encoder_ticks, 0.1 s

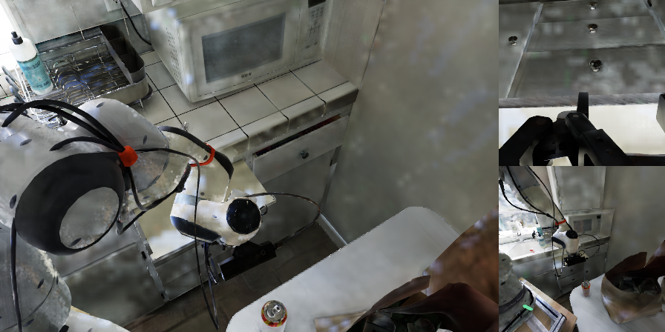R joints 8 6 -21 -154 72 155 -129, 407 -68 -49, 26 32 -91, -75 66 2, 56. Camera -29 -332 880, 58 24 -78, 39 -92 0
2143,2118,1812,299,2868,3817,582,56

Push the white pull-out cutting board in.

2114,2252,1827,383,3000,3764,410,55
